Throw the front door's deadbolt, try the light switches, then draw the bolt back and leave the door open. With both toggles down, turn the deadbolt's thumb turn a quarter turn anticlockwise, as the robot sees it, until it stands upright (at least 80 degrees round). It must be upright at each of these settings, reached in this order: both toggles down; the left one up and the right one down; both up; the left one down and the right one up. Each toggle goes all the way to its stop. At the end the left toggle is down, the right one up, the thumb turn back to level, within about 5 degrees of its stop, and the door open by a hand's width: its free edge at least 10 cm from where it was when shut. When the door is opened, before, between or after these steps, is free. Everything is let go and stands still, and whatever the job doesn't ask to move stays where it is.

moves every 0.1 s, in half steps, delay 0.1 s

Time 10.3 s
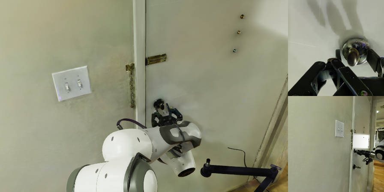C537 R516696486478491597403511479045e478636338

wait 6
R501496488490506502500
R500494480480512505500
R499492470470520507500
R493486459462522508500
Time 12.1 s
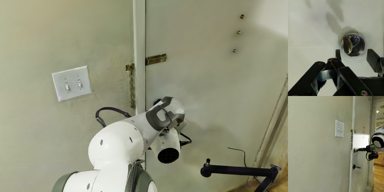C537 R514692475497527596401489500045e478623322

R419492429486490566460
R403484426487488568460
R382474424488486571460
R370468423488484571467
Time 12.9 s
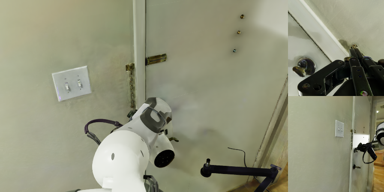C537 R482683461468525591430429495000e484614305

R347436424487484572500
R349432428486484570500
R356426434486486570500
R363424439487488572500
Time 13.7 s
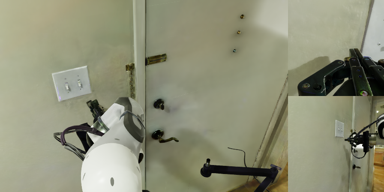C537 R439659448446502584491400497000e488611292

R422446474494496520500
R438452484492500512500
R455466494492502506500
R469478499493502503500
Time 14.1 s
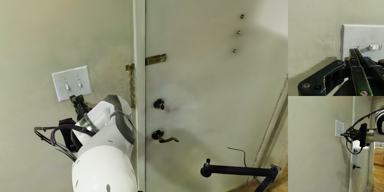C537 R428651445444498582499400497000e488611290

R483492501493502503500
R493502503492502501500
R499510503492502501500
R499510503492502501500
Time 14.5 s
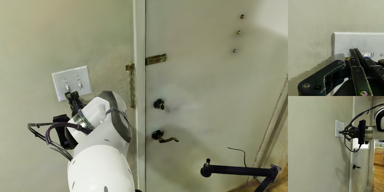C537 R426648445444498582499400497000e487611290

R496512502492502501500
R496512502492502501500
R496508502494502501500
R497506503
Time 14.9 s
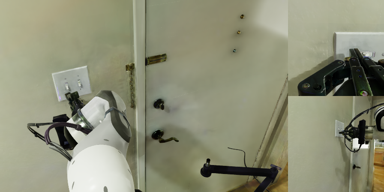C537 R426649445444500583499400499000e487611290

R500504504
R502502504
R502502504
hold
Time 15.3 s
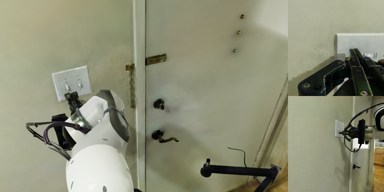C537 R426650445444500583500400500000e487611290

R500502504
R499502507
R497500508
R495500509
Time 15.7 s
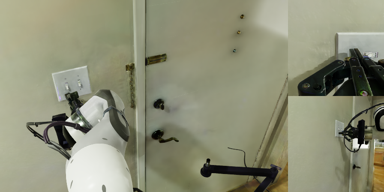C537 R426650446445501583499400500000e487611291

R495498509
R495498509
R497494508
R498492505
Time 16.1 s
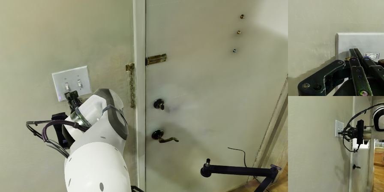C537 R425650447445501583500400500000e486611292

R497488503
R499488503
R500484500
R499480498
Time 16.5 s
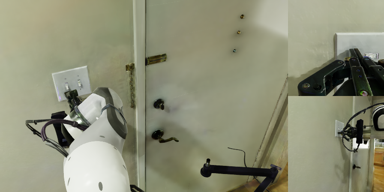C537 R425649448445501583500400501000e486611292

R501472497
R501466497
R501460497
R501456497
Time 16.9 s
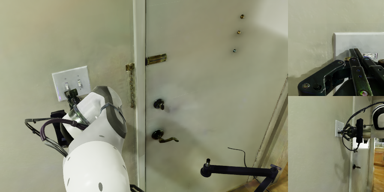C537 R425648448446502584500400502000e486611292

R500458496
R498454496504496500500
R498450496505496502500
R498446496507496501500
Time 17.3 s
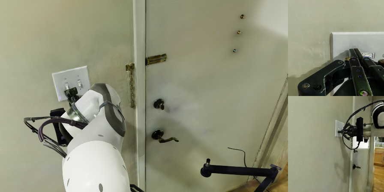C537 R425648448446504584499400504000e486611292

R500442496508496503500
R500440496508496503500
R501438493510496502500
R500438491510496502500
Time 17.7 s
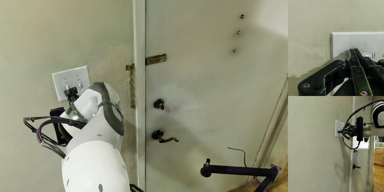C537 R425648447446505584498400505000e486611292

R502438490511496504500
R503440488511496504500
R504446485511496504500
R504456480510496502500
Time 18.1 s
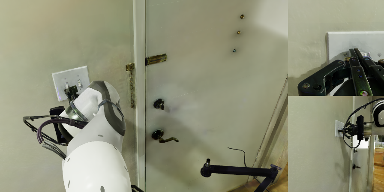C537 R426644447446503584499400503000e487611291

R509476476507496501500
R511490471504496500500
R523502472504496500500
R534512474504496500500
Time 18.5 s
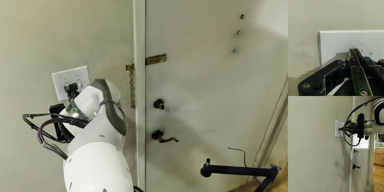C537 R427642447446502584500400503000e487611290

R543524483504496500500
R546532490506494499500
R539532500506492499500
R534532507506492499500
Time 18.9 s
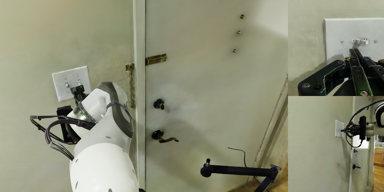C537 R434646448447502585500400502000e488611290

R521526512504492500500
R509522516502492499500
R499516512502494499500
R495506509502494499500
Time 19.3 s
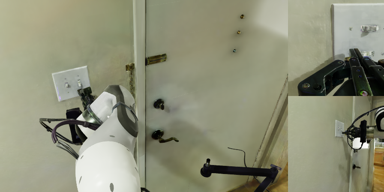C537 R437649451446502584500400502000e488611292

R494500505504494500500
R496496502504494500500
R498496501504494500500
hold
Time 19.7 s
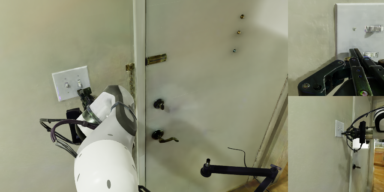C537 R436650451446501584500400501000e487611293

R499496498
hold
hold
R498502495
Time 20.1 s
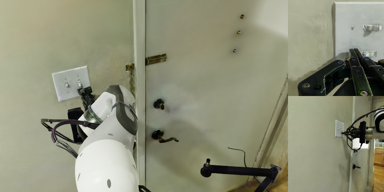C537 R437649452444500583500400500000e487611293

R498504495
R498504495
R498504495
R498502495
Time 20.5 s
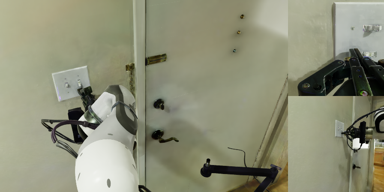C537 R436649452444500583500400500000e487611293

R500502496
hold
hold
hold
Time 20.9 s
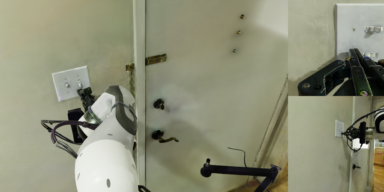C537 R436649451444500583500400500000e487611293

R501496497
R498496496
R499492498
R499486498
R500484500
R500480500
R501478502
R500476504
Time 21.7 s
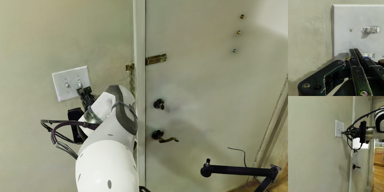C537 R436647451443499582501400499000e488611292

R501472506
R501472508
R500470509
R500464511
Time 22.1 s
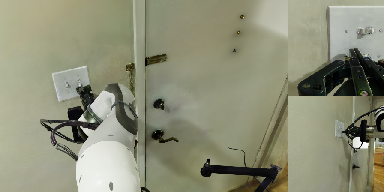C537 R436646450443500582500400500000e488611292

R500460511
R500456511
R500454509
R501450508
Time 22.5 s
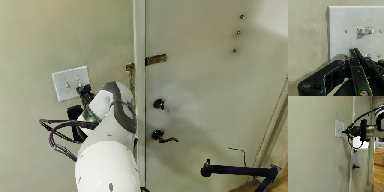C537 R436646450443501582499400501000e488611291

R501450508
R501450508
R502452505
R503454503
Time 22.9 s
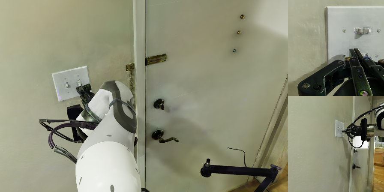C537 R436645449443502582499400501000e489611290

R504460500
R505468498
R503476492
R500484487
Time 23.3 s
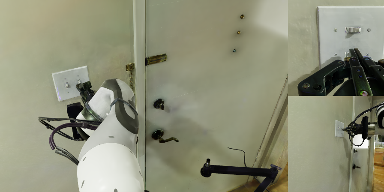C537 R437641449443499582501400500000e490611289

R491484480
R481480473
R466476474
R454472477
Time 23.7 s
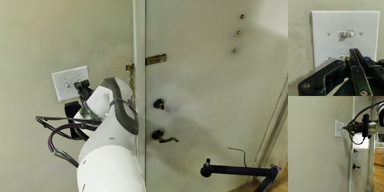C537 R434638446442499582501400499000e491611287

R452474491
R453476504499506498500
R465484516498506496500
R478492523498508496500
